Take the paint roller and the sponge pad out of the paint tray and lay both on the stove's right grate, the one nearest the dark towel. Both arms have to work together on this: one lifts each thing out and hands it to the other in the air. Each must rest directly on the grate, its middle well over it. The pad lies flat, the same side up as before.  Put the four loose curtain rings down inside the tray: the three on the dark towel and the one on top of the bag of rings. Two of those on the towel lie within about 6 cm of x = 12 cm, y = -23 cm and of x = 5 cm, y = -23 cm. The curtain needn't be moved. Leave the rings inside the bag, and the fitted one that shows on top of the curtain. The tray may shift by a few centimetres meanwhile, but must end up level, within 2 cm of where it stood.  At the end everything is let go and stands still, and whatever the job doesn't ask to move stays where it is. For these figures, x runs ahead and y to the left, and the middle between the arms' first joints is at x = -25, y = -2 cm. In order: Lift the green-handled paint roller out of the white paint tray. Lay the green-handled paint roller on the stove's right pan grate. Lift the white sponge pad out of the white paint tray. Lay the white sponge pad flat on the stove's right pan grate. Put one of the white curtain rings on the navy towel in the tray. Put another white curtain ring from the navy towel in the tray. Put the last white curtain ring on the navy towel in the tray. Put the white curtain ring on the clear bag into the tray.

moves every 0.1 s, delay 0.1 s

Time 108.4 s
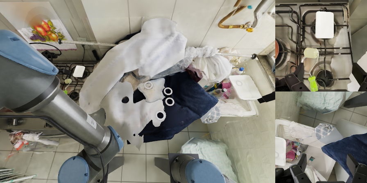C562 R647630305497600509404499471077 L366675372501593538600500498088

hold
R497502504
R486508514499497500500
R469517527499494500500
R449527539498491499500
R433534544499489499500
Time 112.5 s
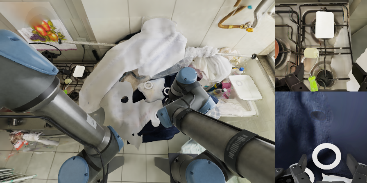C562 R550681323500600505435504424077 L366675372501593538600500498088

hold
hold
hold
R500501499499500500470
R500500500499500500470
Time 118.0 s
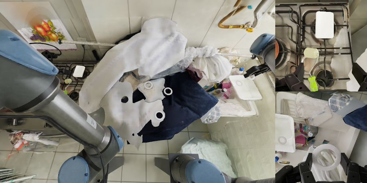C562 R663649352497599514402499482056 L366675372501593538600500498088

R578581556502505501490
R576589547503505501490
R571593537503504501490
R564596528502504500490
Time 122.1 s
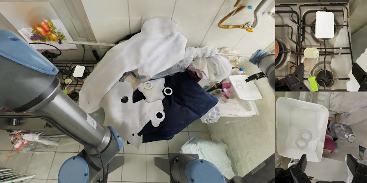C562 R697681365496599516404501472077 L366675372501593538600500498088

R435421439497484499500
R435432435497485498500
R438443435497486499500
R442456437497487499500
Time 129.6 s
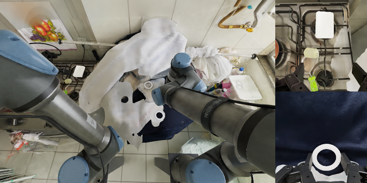C562 R549679341504600504499504400057 L366675372501593538600500498088

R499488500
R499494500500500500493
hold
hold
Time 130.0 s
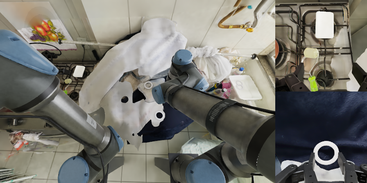C562 R549675341503600504499504400046 L366675372501593538600500498088

R500500500
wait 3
R500502500500500500519
R500504500500500500519
R500506500500500500518
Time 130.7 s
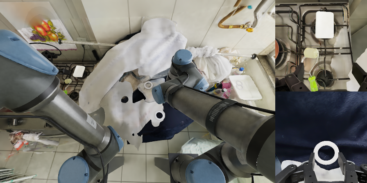C562 R549675342503600504499504400054 L366675372501593538600500498088

R501507499
R501506499
R501505499
R501505500
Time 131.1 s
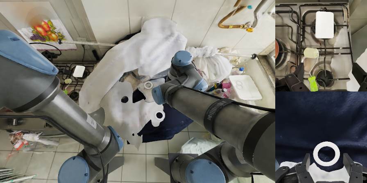C562 R549677342503600504499504400065 L366675372501593538600500498088

R501504500
R501504499
R501504499
R501504499
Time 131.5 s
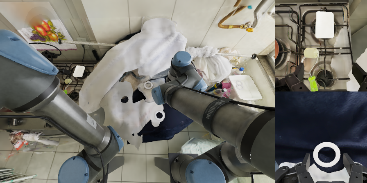C562 R549678342503600504499504400065 L366675372501593538600500498088

R501504500
R501504499
R501505499
R501504499
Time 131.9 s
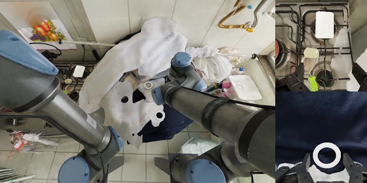C562 R549679342503600504499504400065 L366675372501593538600500498088

R501504500
R501504500
R501504500
R501503499
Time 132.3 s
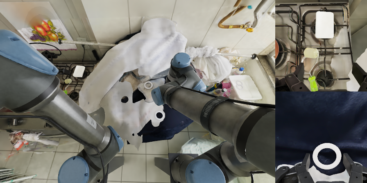C562 R549680342503600504499504400065 L366675372501593538600500498088

R501502499
R501502499
R501502500
R501502500
R501501499500500500482
R501500499500500500482
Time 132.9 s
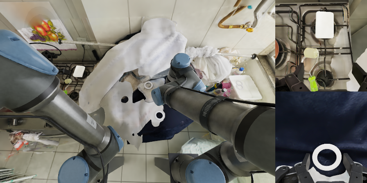C562 R549681342503600504499504400065 L366675372501593538600500498088

R501500500500500500482
R501498499500500499490
R500499500500500499490
R500497500500500500490
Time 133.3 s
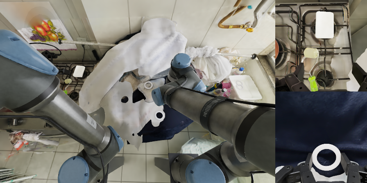C562 R549681341504600504499504400057 L366675372501593538600500498088

hold
hold
hold
hold
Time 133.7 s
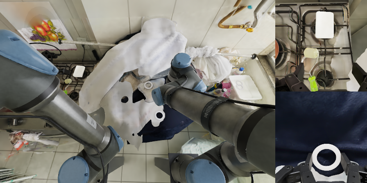C562 R549680341504600503499503400056 L366675372501593538600500498088

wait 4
R500494500
R499488499
R499484499
R499487499
R499492500
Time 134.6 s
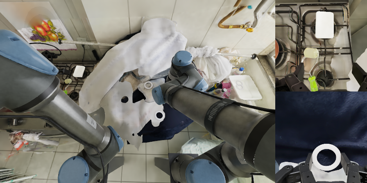C562 R549676341503600504499504400056 L366675372501593538600500498088

R499497499
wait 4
R507497499500502500490
R525489497500507501490
R551477493499514502490
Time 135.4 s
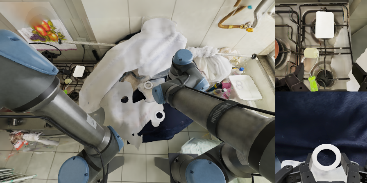C562 R550674341503600504497504400056 L366675372501593538600500498088

R575465485499521503490
R592457473500526504490
R601451458500530504490
R601449444501532504490
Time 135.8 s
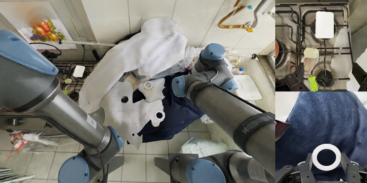C562 R572664336501600502476502403056 L366675372501593538600500498088

R593449432501533504490
R580453423502532505490
R565457422502530505490
R548464428502525504490
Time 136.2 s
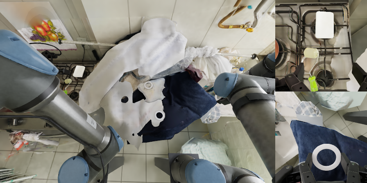C562 R610644309496600504436500423056 L366675372501593538600500498088

R532473442501520502490
R518483462500512501490
R507493484500506500490
R502498497
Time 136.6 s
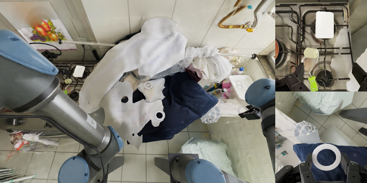C562 R621635290494600506420499440056 L366675372501593538600500498088

hold
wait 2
R502499502
R507498509500501500490
R515496521501503501490
